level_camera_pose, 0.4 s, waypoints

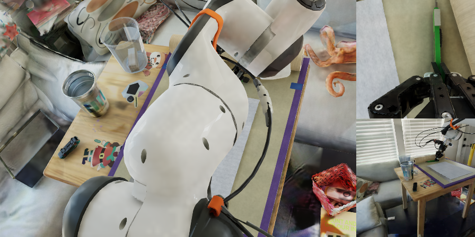R 1 692 572, -40 87 28, 57 0 82, 7. Camera 724, -19 82 54, 97 22 0
R500673393460587528557500582007

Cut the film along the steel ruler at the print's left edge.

R500674392460588527557501582000
